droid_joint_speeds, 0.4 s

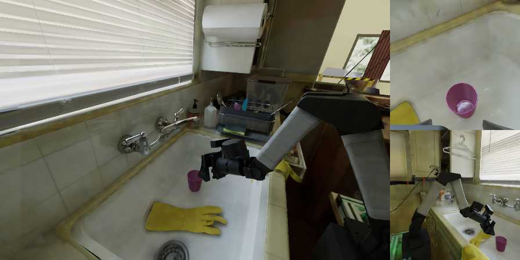R joints -11 123 52 43 11 16, 482 -114 147, 82 -35 -46, -46 -87 -15, 74. Camera 324 385 600, 37 -82 -43, -90 -43 5

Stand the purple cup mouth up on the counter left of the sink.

[0.08, 0.23, 0.05, 0.15, 0.14, -0.09, 0.00]
